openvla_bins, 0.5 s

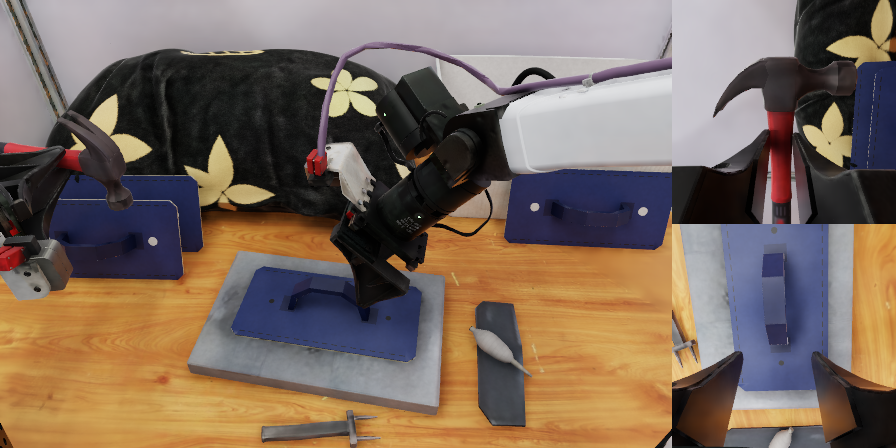R 38 62 605, -60 51 61, 24 -62 75, 65. L -301 -62 546, 69 -49 54, 2 75 66, 22. Camera 549, -2 -75 -67

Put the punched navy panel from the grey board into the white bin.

123 131 132 129 124 129 187 128 128 128 128 128 128 0
